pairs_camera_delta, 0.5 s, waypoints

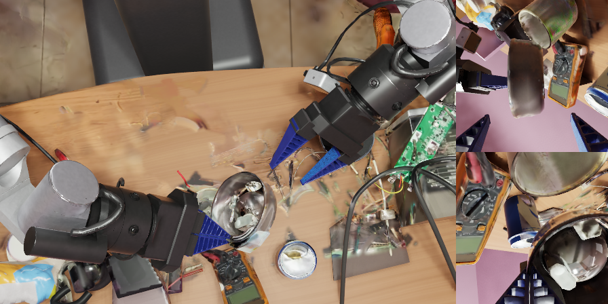R -5 135 890, 72 22 65, 30 -95 -1, 4. L 96 28 870, -69 63 37, 67 35 66, 76. Camera 1047, 0 -21 -98

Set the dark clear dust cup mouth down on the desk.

R: position x=+7 y=+1 z=-8 rotation rx=-6.9 ry=-3.7 rz=-6.9 grip=-4 | L: position x=+0 y=+1 z=+0 rotation rx=+0.0 ry=+0.2 rz=-0.2 grip=-1
